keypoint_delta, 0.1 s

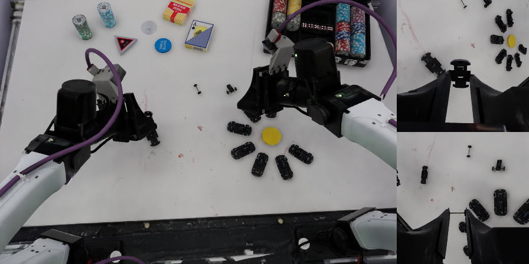R 109 667 347, -67 59 45, 74 46 50, 27. L -121 688 301, 57 57 60, 81 -53 -26, 28. Camera 803, 0 93 37, 100 0 0

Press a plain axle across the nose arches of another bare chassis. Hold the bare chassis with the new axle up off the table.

R496475480470440474416411460 L533471500532441478588407480
